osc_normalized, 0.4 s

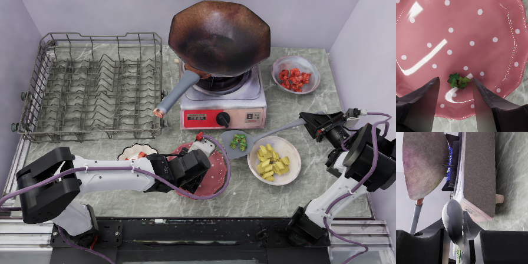R 347 -356 124, 87 48 -3, 5 -16 -99, 13. L 166 9 50, 50 -34 -80, -57 -82 -1, 43. Camera -179 23 956, 48 -4 -87, -1 -100 4

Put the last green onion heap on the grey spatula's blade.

[0.000, 0.000, 0.000, 0.000, 0.000, 0.000, 1.00, 0.008, -0.011, -0.064, 0.000, 0.000, 0.000, 0.02]
